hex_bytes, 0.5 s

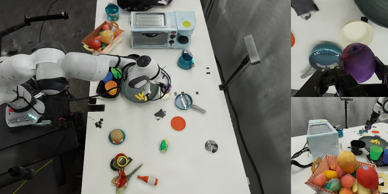R 131 1085 622, 40 91 10, -27 1 96, 53. Camera 1207, 1 89 46, 100 -1 0

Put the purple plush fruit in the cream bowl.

8077FC8037FE7F180AD8B
